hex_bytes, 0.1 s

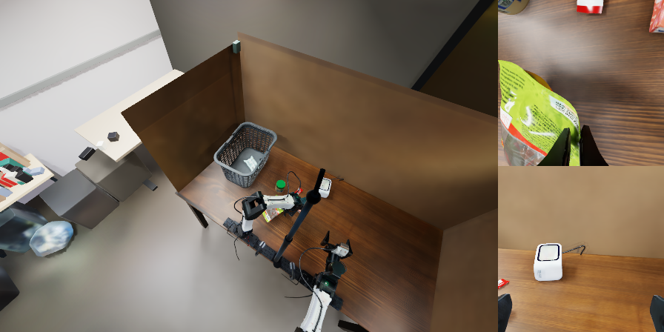R 483 1071 263, 43 -1 90, 90 2 -43, 104. L 233 1163 474, -5 94 35, 72 28 -64, 8. Camera 1274, 0 82 57, 100 0 0

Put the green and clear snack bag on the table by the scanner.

8008008008008008000007FA815846805806807FFF
